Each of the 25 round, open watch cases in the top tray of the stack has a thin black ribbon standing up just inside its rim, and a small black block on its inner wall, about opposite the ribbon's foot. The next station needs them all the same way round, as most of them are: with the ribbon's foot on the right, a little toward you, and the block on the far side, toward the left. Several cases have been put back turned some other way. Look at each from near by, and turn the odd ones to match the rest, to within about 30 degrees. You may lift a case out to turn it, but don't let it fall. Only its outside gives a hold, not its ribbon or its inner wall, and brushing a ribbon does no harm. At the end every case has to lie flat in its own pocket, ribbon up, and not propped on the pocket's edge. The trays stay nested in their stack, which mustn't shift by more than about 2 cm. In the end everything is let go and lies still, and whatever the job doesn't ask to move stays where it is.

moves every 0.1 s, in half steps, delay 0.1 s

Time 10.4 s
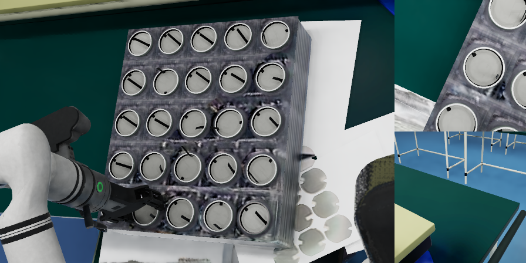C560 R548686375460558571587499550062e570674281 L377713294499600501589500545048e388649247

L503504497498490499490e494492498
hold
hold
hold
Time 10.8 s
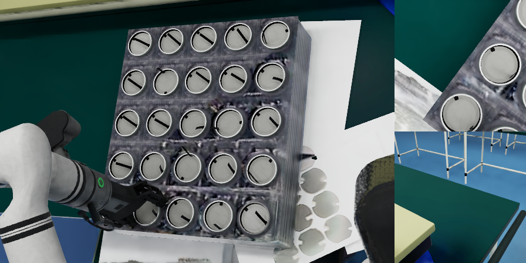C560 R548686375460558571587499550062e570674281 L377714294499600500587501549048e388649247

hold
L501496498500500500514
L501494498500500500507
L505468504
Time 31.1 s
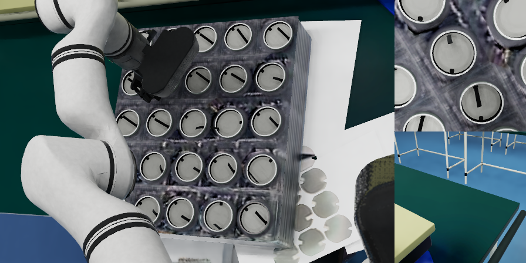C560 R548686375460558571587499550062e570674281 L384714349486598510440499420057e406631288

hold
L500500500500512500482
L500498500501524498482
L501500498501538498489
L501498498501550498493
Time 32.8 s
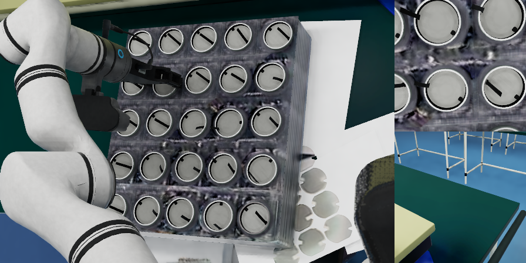C560 R548686375460558571587499550062e570674281 L384714347503599516402500519047e401629285

L504500506502500501504
L504500506
L498502499500500500490
hold
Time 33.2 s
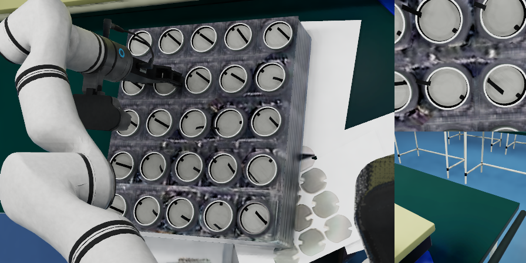C560 R548686375460558571587499550062e570674281 L384714348503599517402500519047e401629285

L502500501500500500504
hold
L502500501500500500490
hold
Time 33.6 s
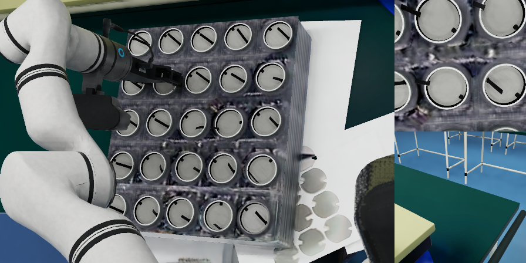C560 R548686375460558571587499550062e570674281 L384714348503599517402500519047e401629285

L500500500500500500504
L500496500500500500514
L500494500500500500507
L506468500498502499500
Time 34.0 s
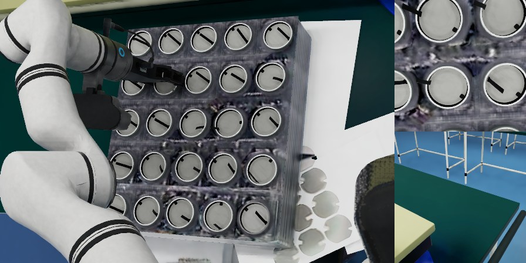C560 R548686375460558571587499550062e570674281 L385713348503599517402500519056e401628285

L512444502
L536450514500504500500
L556472516
L564482516497504501500
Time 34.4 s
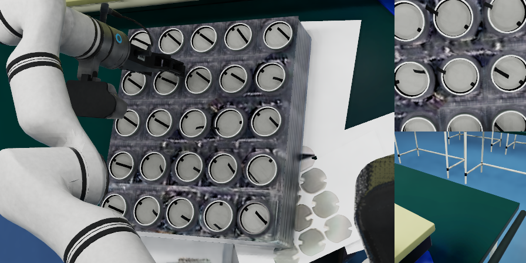C560 R548686375460558571587499550062e570674281 L390705349504599516402500520054e401626286

L567492513
L570498516499504502500
L571502514498506499500
L544502508
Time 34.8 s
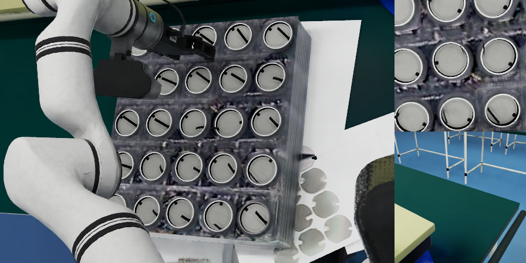C560 R548686375460558571587499550062e570674281 L406704353503599515403500523054e405627288

L545500510
L559500513497502501500
L576500518497506501500
L545502510
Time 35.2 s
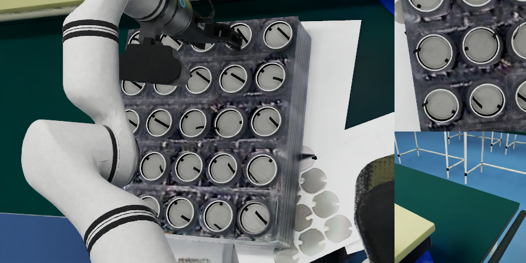C560 R548686375460558571587499550062e570674281 L415704356503599514403500524054e410628291

L544504508
L555506511499502502500
L567506515
L544504512
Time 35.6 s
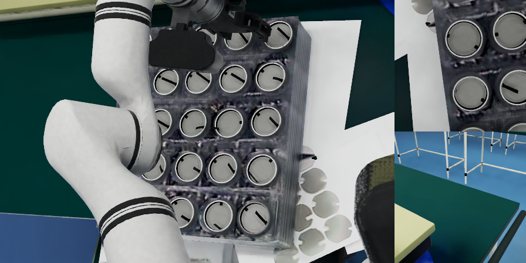C560 R548686375460558571587499550062e570674281 L426705358503599513403500525054e416628295

L527514509498504499500
L519524506
L522524505
L516520503
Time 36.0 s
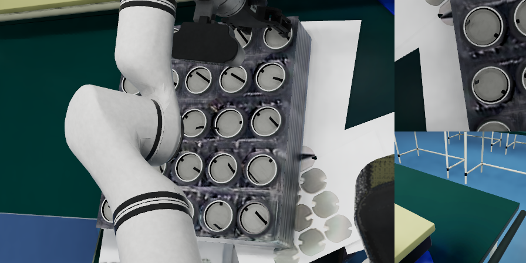C560 R548686375460558571587499550062e570674281 L432708359504599512404500527054e422628297

L510516503499502502500
L504514501
L503512503
L499514502
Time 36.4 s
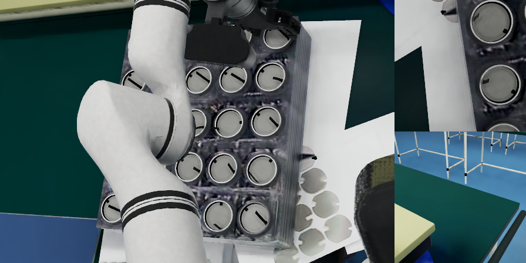C560 R548686375460558571587499550062e570674281 L434712360503599512404500528054e424629297

L499514502
L500514500500502500500
L498508499
hold
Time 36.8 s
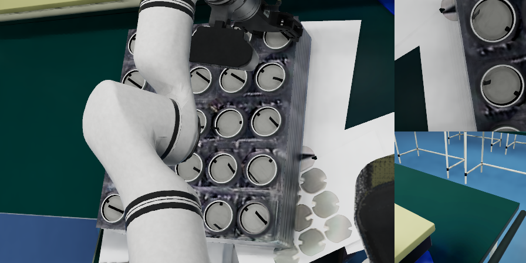C560 R548686375460558571587499550062e570674281 L434714360503599512404500529054e425630298

hold
hold
L499500502500500500486
L500500500500500500486
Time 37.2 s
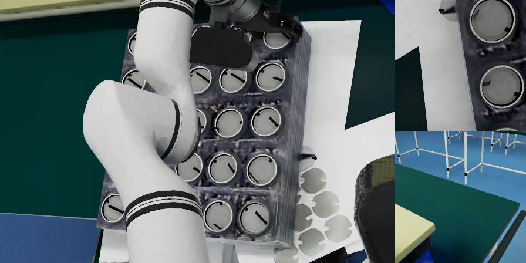C560 R548686375460558571587499550062e570674281 L433714360503599511404500528049e425630298

L502498501500500500491
L500496500500500500493
L496496501500500500493
L491498501500500500493
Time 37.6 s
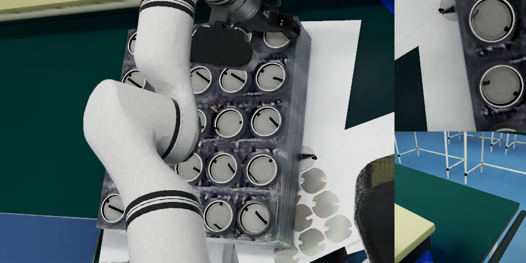C560 R548686375460558571587499550062e570674281 L434714360503599512404500529047e425630298

L493500502
L499500504
hold
hold
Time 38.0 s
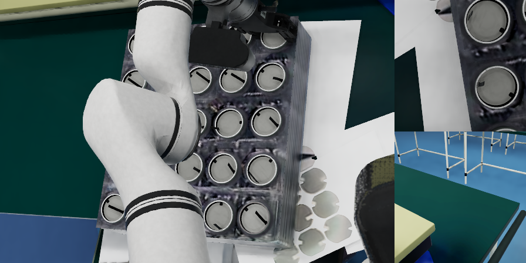C560 R548686375460558571587499550062e570674281 L432714360503599512404499529047e425630298

hold
hold
L502496501500500500514
L502492501500500500508
L496468494497510501500
